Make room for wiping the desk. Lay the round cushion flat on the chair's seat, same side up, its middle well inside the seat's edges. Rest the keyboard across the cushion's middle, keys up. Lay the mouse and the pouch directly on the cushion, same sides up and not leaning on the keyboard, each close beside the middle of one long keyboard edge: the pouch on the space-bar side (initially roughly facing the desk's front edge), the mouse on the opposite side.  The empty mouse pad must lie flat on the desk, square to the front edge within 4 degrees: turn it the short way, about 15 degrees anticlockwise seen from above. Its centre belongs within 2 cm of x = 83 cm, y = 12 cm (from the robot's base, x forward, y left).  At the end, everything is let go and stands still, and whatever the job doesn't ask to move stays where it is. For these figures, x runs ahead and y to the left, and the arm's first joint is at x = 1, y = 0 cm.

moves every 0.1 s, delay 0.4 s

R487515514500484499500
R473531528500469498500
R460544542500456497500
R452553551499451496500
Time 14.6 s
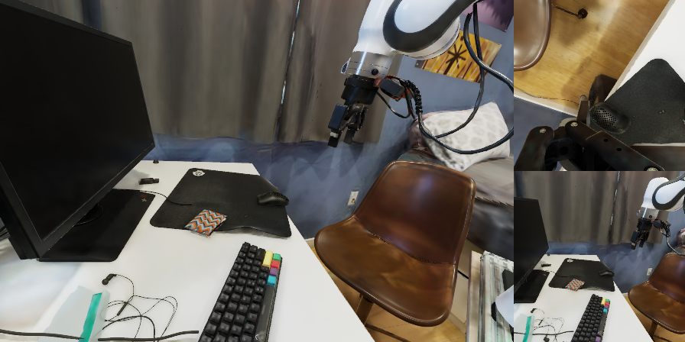C521 R560534396491600504430497428088e643420319

R447557556499448495500
R445558558499447495500
R443558558499447496500
R443557558499447496500
R448558554499454497500
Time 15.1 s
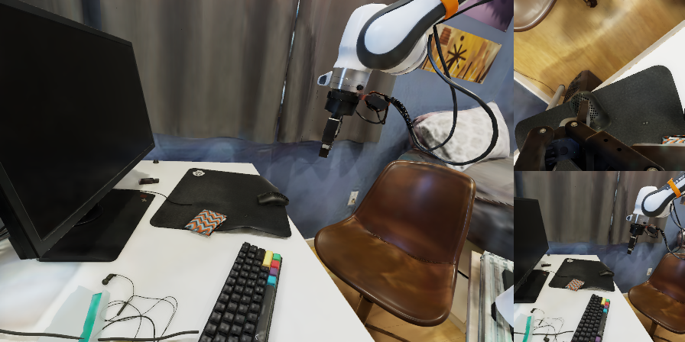C521 R552544404493600502466499406088e632422330

R452559550499461498500
R462557542500471498500
R470554536500479499500
R479544526501487500500
R485535519501492501500
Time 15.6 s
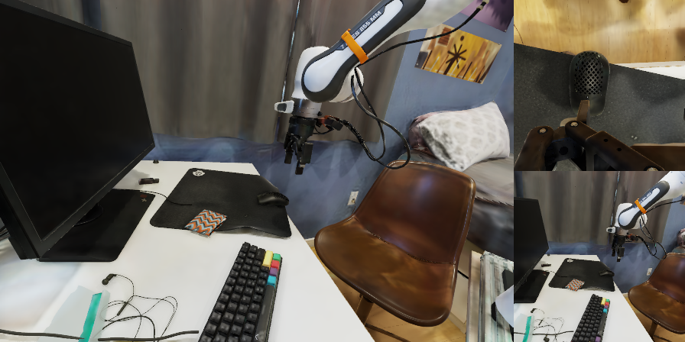C521 R535565421499600498529498404088e609435351

R489520513501495501500
R492508510501497501500
R493501509
R494498509
R496498508
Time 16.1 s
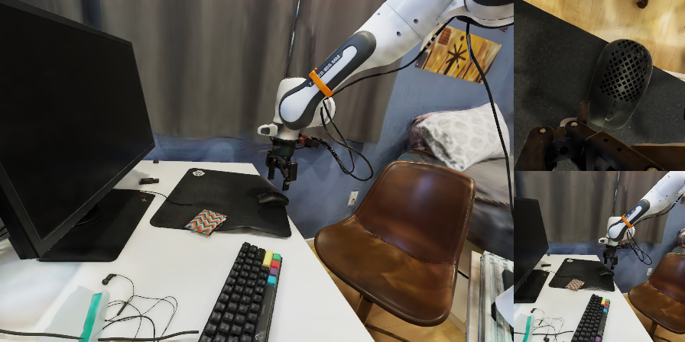C521 R528583429502600497548496412088e598449363

R496499507
R497500505
R498501504
R499501502
hold
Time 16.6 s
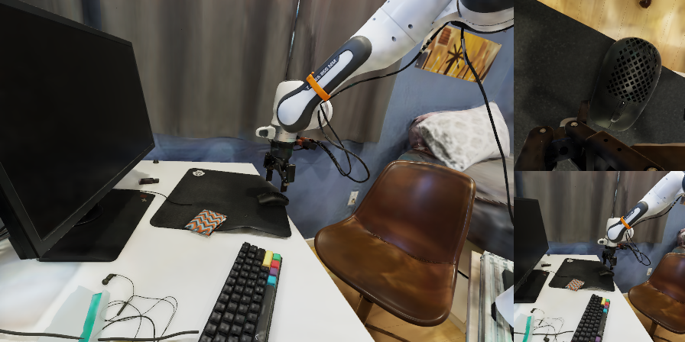C521 R527584430502600497549497413088e597451364

hold
hold
hold
R501502499500512500500
R502504498500524500500
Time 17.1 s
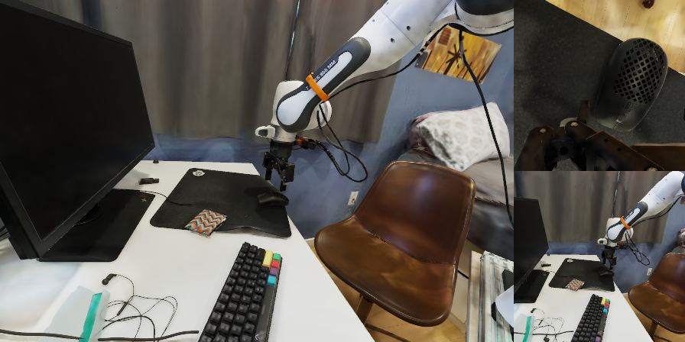C521 R526584431501600498550498414088e597451365

R502508498500534500500
R502512498500538500500
R500521499500528500500
R498528500501518500500
R498529500501510500500
R499527500501507500500
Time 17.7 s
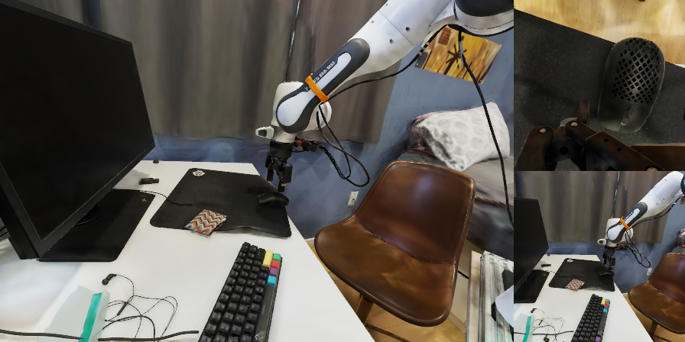C521 R527586431501600497532497405088e596452365

R500522500500505500500
R500517499500504500500
R500510500501504500500
R499505501501504500500
R499501501501504500500
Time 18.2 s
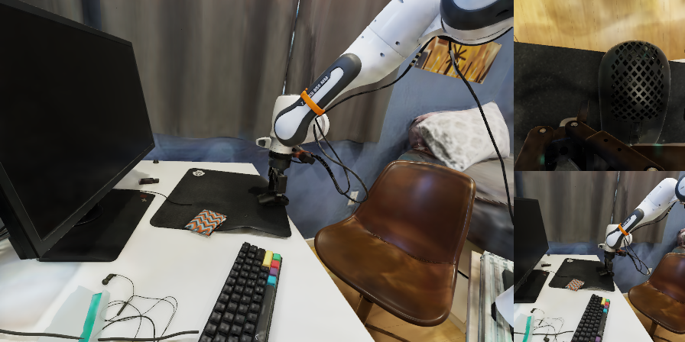C521 R527595430500600497516497401088e593456366

R499499501501504500500
R499499501501504500460
R500499500501504500460
R500499500500503500460
R500500499500502500460
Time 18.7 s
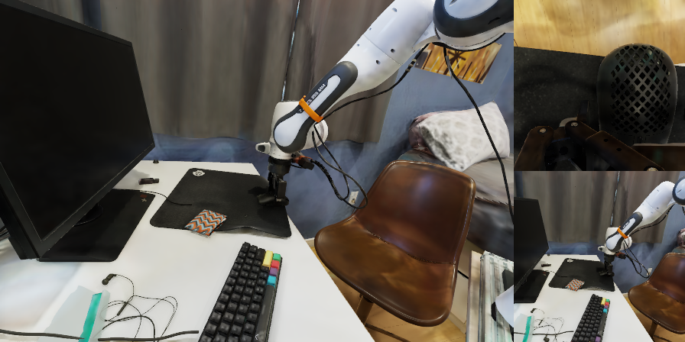C521 R527599430500600497516497401088e592459367

R501500499500501500460
R501500499500500500460
R501500499500500500460
hold
hold
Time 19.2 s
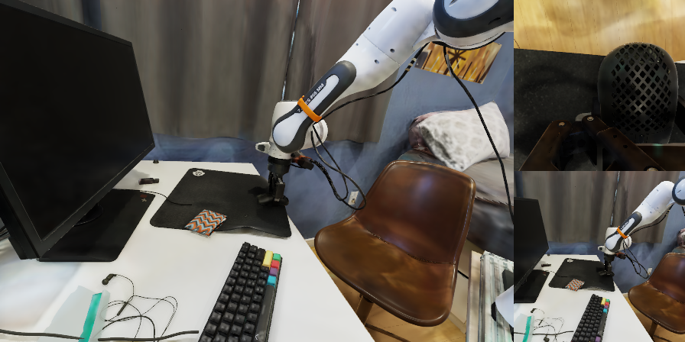C521 R527598431500600498512498401068e592458367

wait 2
R501486499
R501472499
R501459499
R502448498
R506457495
R509470492498500498490
R511484491498500497490
R511492491498500497490
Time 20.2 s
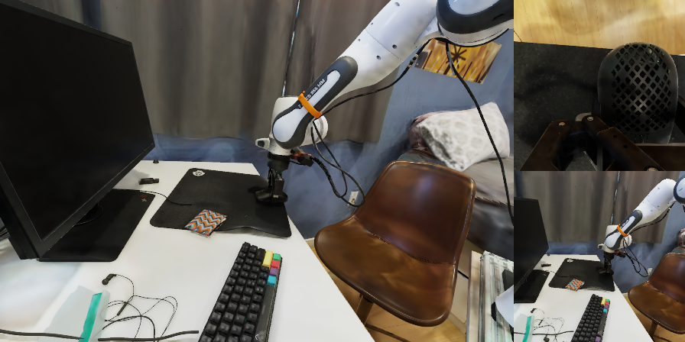C521 R525594432499600499512499401068e592457366

R510495492498499497490
R509494493498499497490
R507493494
R505493496
R503494498
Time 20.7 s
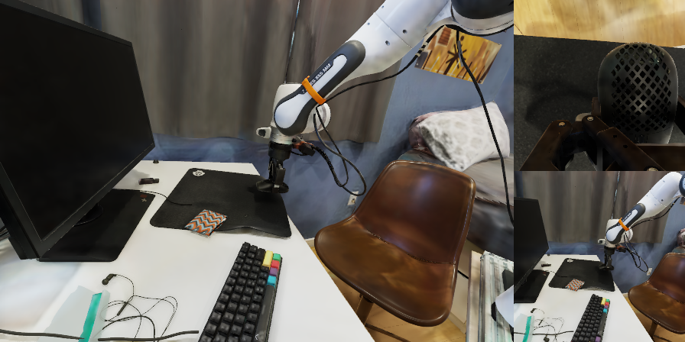C521 R525586432498600499512499401068e595452364

R502497500
hold
R500502501
R500502501
R499502501
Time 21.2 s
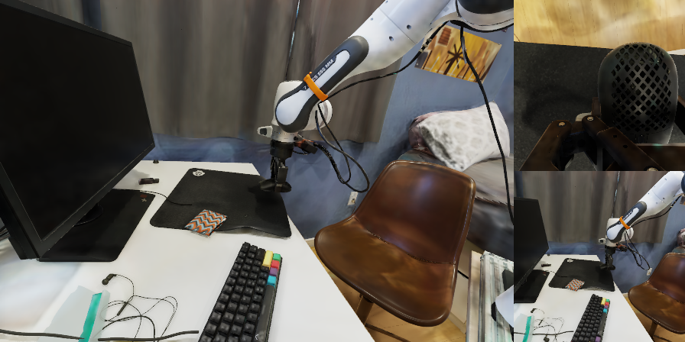C521 R527584430500600497512497401068e595451363

R499502502
R499502502
R499502502
R498502502
R498502501
R480490496
R461478490
R443472484
R432471481
R430486481
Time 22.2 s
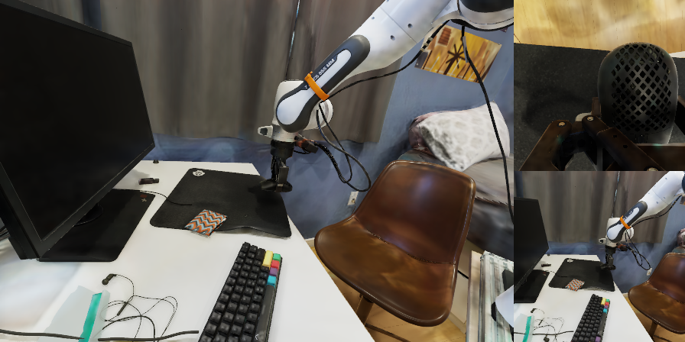C521 R527584430501600498513497401068e595450362

R432503484
R438523488
R442537491
R457545497
R469547501
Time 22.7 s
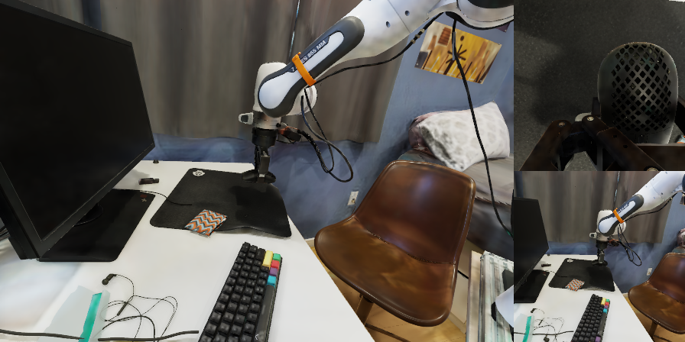C521 R509575423500600498513498401068e591452358

R481544504
R486539506
R488530506
R488523506
R488518506500501503490
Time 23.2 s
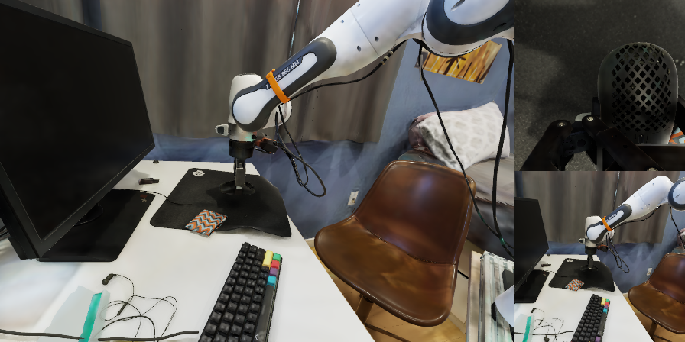C521 R494586418502600498513498401068e581464359

R488516506501501503490
R489512505501501503490
R489509505500501503490
R490506504500501503520
R490504504500501503521
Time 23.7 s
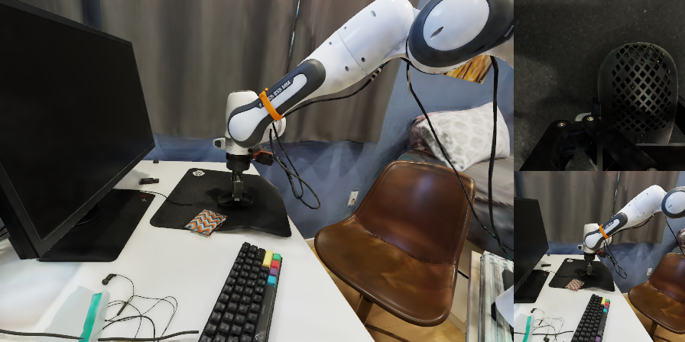C521 R494596418503600497513497401068e579472361

R490504504500501503520
R491504504500501503514
R492505503500501503505
R495505502
R497504501
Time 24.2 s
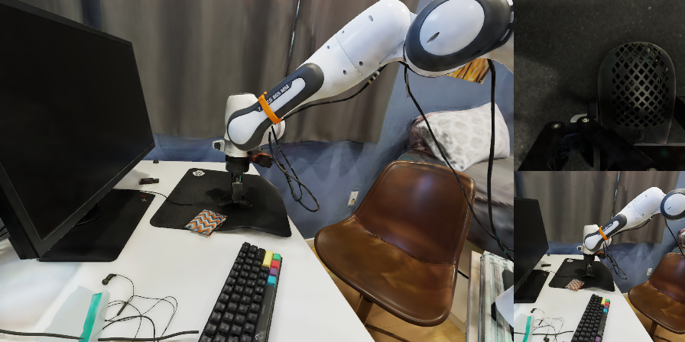C521 R493597418503600498513497401078e578473361

R498501500
hold
hold
hold
hold
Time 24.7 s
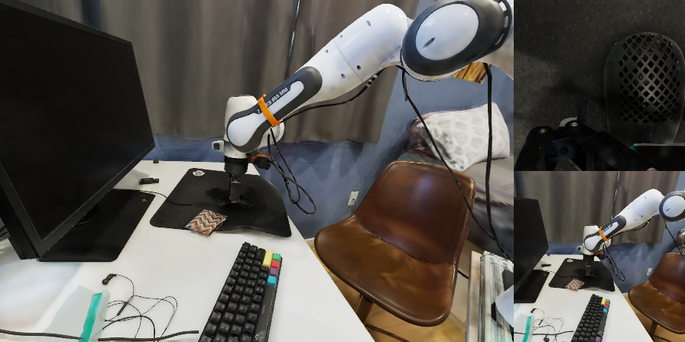C521 R491599419500600498512498401088e578475362

R502499499
R502499499
R502499499
R502499499
R502499499
R502499499
R502499499
R502499499
R502499499
R502500499
R502500499
R502500499
R502499499
R502476499
R501452500
R502436487500501499500
R504429474499502499500
R506450448499505499500
R507473429498507499500
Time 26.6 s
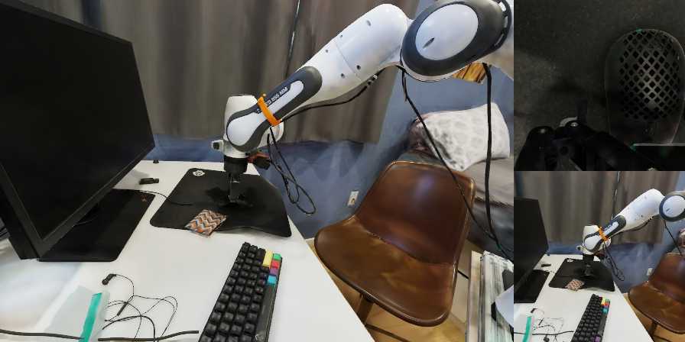C521 R490597420499600498512498401088e578474362

R509493416498508498500
R508503414499509499500
R506505417500509501500
R506504420501509502500
R506501422501509502500
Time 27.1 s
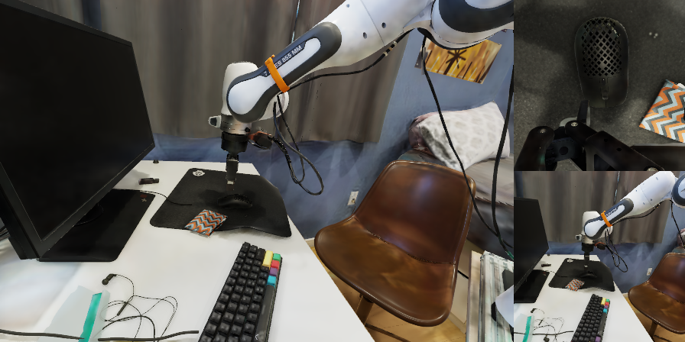C521 R489578407499600498508498400088e582460355

R505500422501510502500
R504499423501510502500
R503499423501510502500
R502500424501509502500
R501500425500509502500
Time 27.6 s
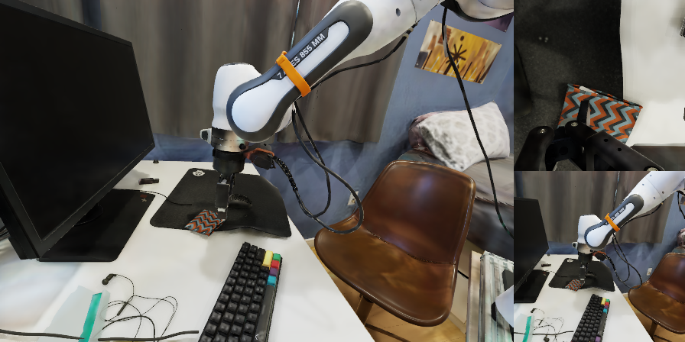C521 R489581375499600498497498400088e583451342

R500500425500510502500
R499500426500510502500
R499499450501507502500
R499498474501504502500
R498497495501502502500
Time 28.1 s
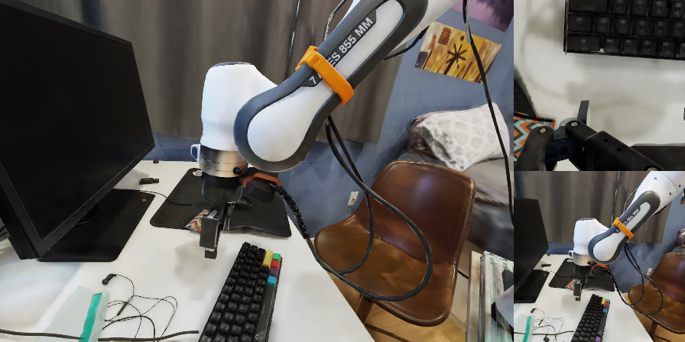C521 R489583344498600498485498401088e583446331

R498496506
R497496508
R497496506
R498497504
R499498502
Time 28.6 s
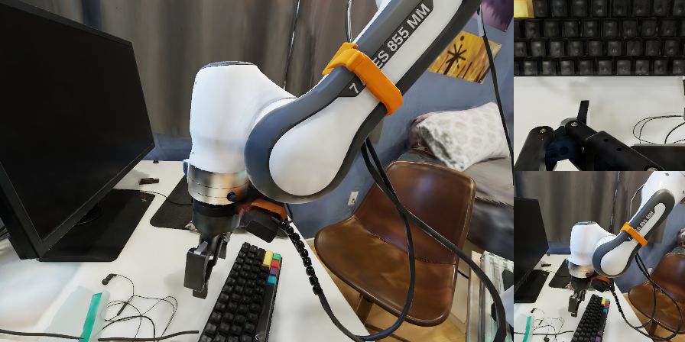C521 R490584327497600498479498402088e583445324

hold
hold
hold
hold
R500516500
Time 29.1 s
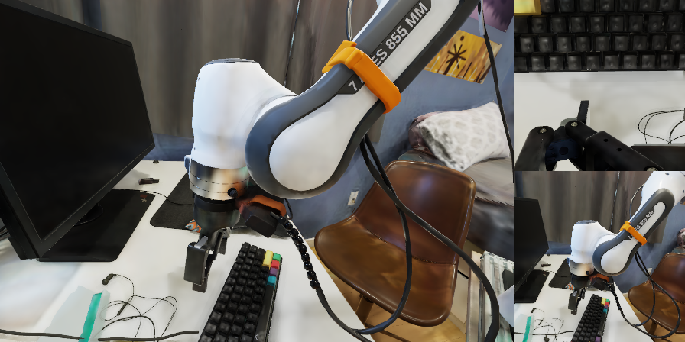C521 R489583329496600499478498402088e584445324

R500531500
R500546500
R499557500499501499500
R497546500
R494531501
R501516499500498500500
R512509496500495500500
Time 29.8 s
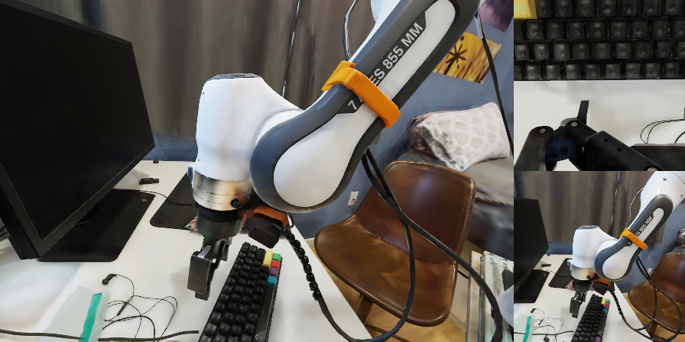C521 R491589328496600499478498402088e582447324

R526507494500490500500
R540506493499486499500
R554505494499483497500
R561503496499481496500
R565501499499480496500
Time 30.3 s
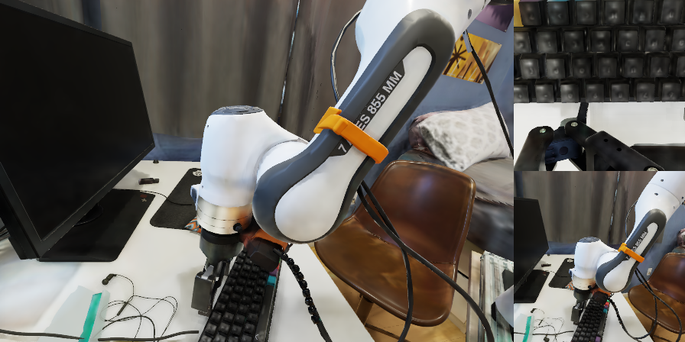C521 R492597329495600499479498402088e579451325

R565500502499479496500
R564499505499479497500
R562498508499479497500
R560498511499479497500
R559498514499480497500
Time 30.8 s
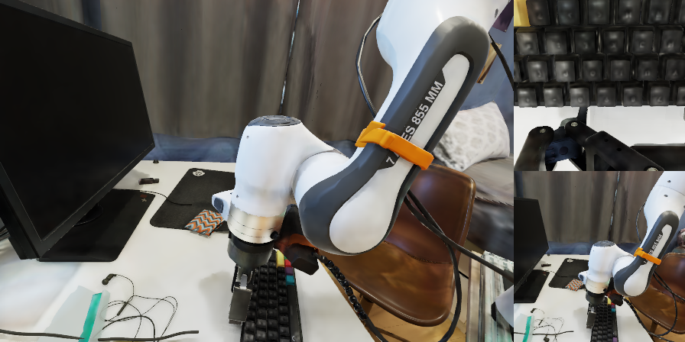C521 R505599328494600499497499400088e583446326

R553498517500485498500
R549498519500489498500
R540497518500493498500
R536498517500495498500
R525498513500496498500
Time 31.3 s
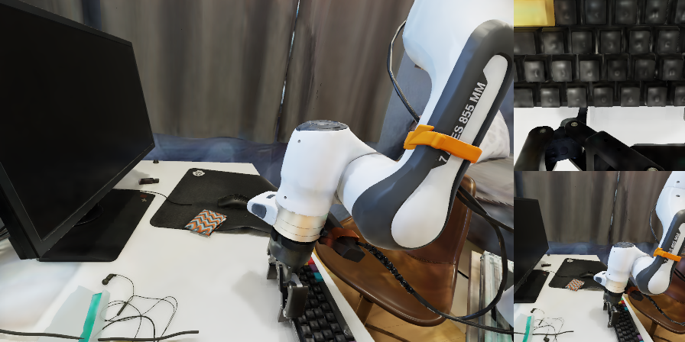C521 R524599331496600497519498402088e590440330

R517499509500496498500
R511499506500497498500
R508500505500497498500
R508500505500497498500
R508500505500497498500
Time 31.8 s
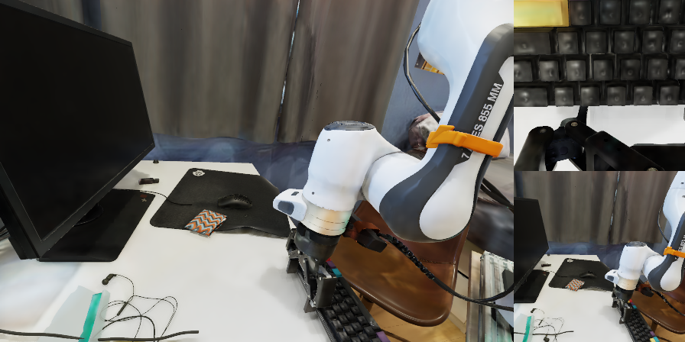C521 R535598336496600497524498403088e594437333

R507500504500498498500
R507501504
R505501503
R504501502
R504501501
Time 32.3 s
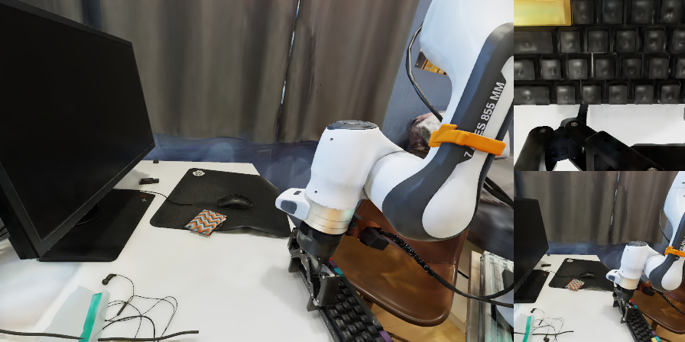C521 R536598336496600497526498403088e595437333

R503500500
R502500500
R502500500
hold
hold
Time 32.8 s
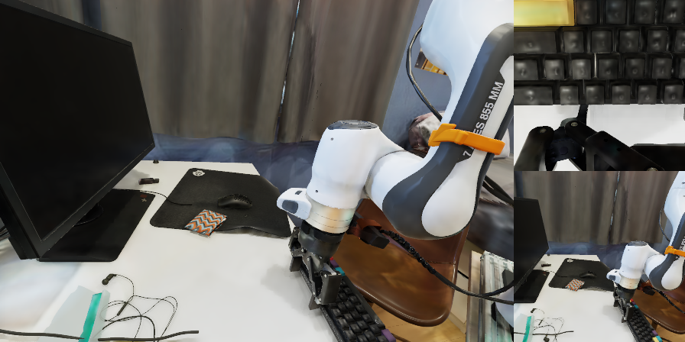C521 R536598337496600497527498404088e595437333

hold
hold
hold
R499478499
R499456499
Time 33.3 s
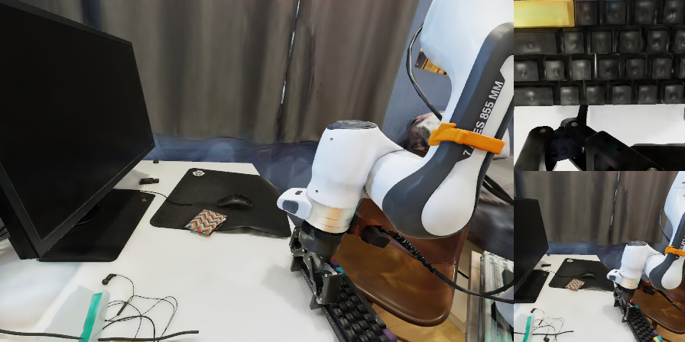C521 R537598337497600497527498404088e596436333

R513446496488508505474
R526443494477515510474
R542454493466523515477e566469489
R553465495459528518486e558475488
R559473495452534522500e549481495
R561476493446538525500e542487507
R555481496442543529500e533498535
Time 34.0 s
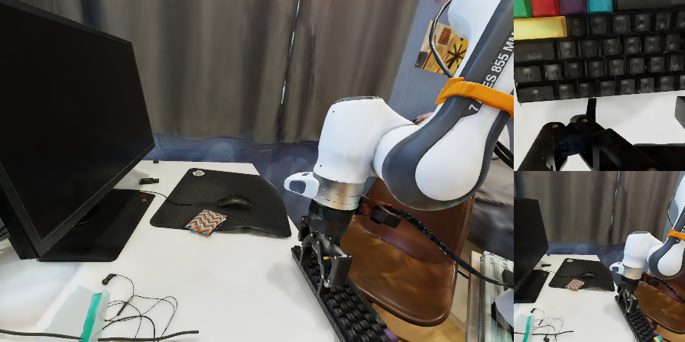C521 R541588336498599487522488403071e606430333

R546484503442547532500e526512566
R532492516445548532500e522533602
R522505531450545527500
R517523536455538520500
R515537533455532516500
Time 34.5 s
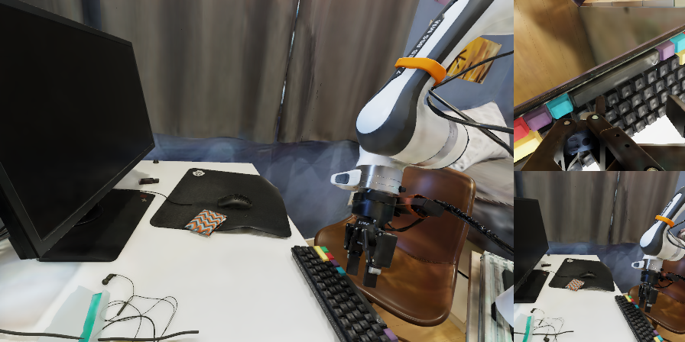C521 R564583332481582446498444417062e620426338

R500552519458525513500
R487563506462521511500
R485557498473512506500
R488547495484505502500
R493535499492501499500
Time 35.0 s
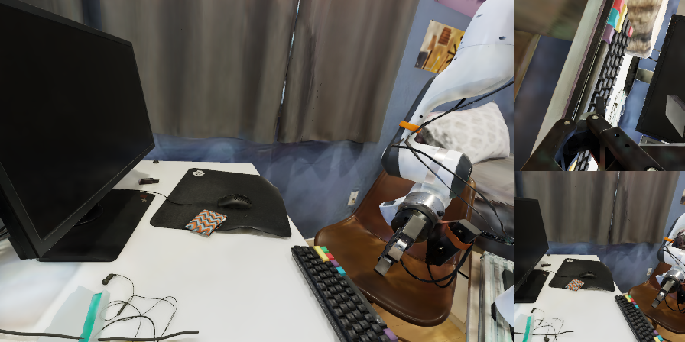C521 R575578339428526436493405469062e631440370

R497525505497500497500
R499519508499499496500
R500517506499499496500
R501516503498499495500
R502514499498499496500
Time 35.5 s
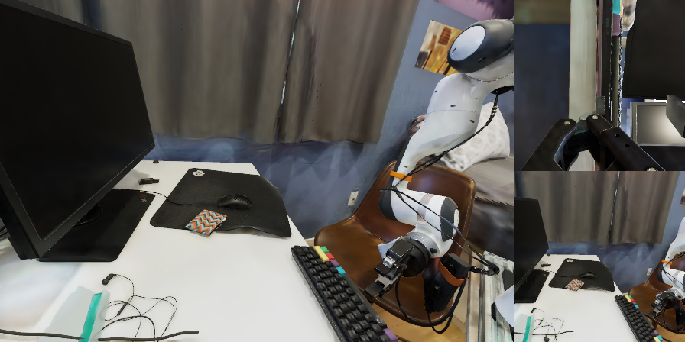C521 R571588338417501444501400497062e637469394

R502512497499499496500
R501508497
R501505498
hold
hold
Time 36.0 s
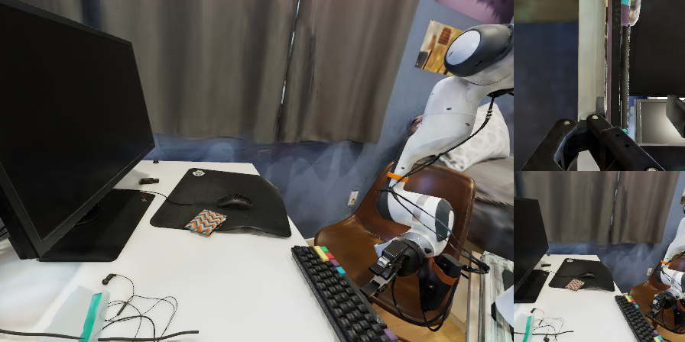C521 R571591340417502444500400498062e636471395

hold
R500498501
R500498501
R500498501
R500498501
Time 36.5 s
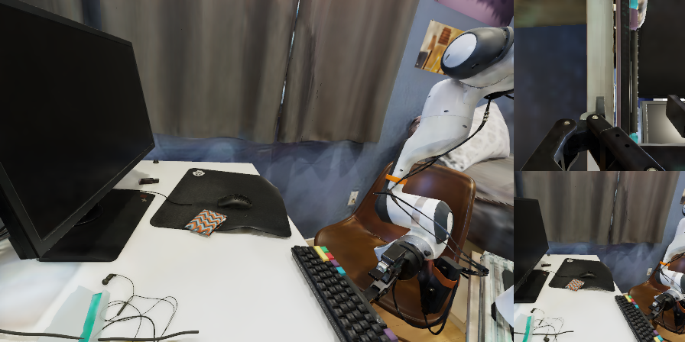C521 R571594339418503443497400498062e635472395

R500498501
R500498501
R500498501
R487498493
R474499485
R470499479
R471500475
R482501479
R491502485
R497503491
R499503494
R499503494500500502460
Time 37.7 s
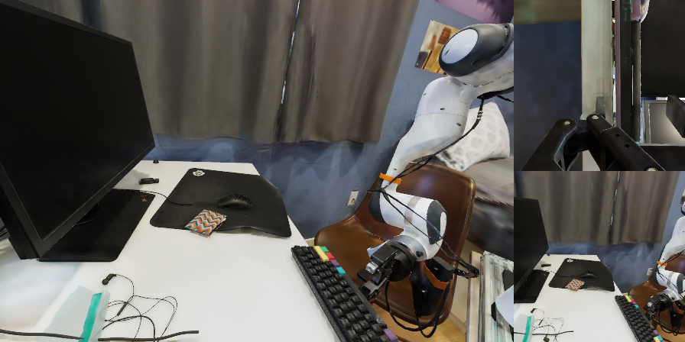C521 R563593336417504444496400498062e632472395

R499502494500500502460
R499502496500500502460
R499501498500500501460
R498500501500500501460
R498497501500500501469
